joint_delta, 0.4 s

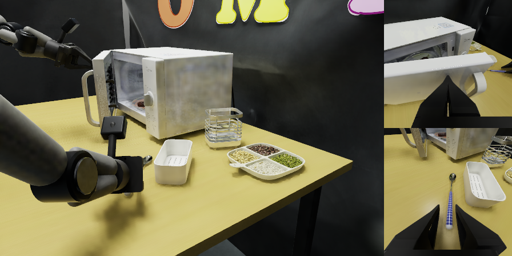R joints -20 75 -64 -106 34 -23 -12, 362 -170 39, 51 72 -47, 83 -56 5, 33. L joints -50 90 -79 -124 62 -16 0, 420 220 226, 79 -47 -38, -52 -86 -1, 0. Camera 176 -694 332, 53 78 -33, 83 -56 0

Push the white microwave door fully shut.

R406541485432420609500507 L520391544547519510580500
